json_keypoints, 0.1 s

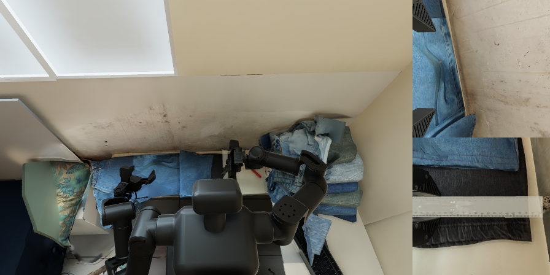R 362 -110 40, 1 19 -98, -7 -98 -19, 33. L 381 344 141, 80 -21 -57, -26 -97 1, 108. Camera -134 41 1251, 53 -3 -84, -4 -100 1
{"right": {"points": [360.5, -133.8, 157.3, 363.8, -84.7, 44.8, 360.2, -136.3, 34.5]}, "left": {"points": [285.5, 369.3, 209.0, 364.9, 282.0, 141.6, 397.5, 405.5, 140.9]}}

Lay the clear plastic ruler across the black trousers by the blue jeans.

{"right": {"points": [362.4, -113.3, 156.7, 366.4, -64.6, 45.1, 363.3, -105.5, 35.1]}}
